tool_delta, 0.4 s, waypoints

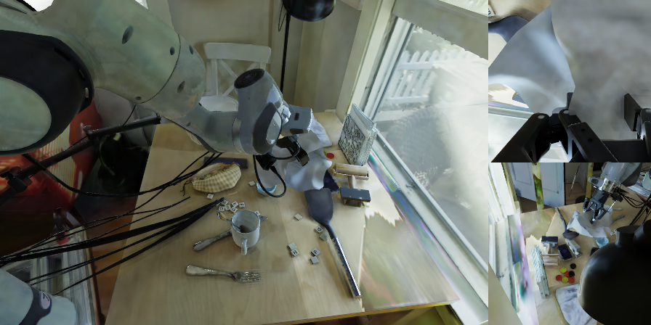R 162 521 571, 46 86 22, -42 -1 91, 50. Camera 706, -1 69 73, 100 2 0

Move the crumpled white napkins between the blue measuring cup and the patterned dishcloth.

R455679533486499476460
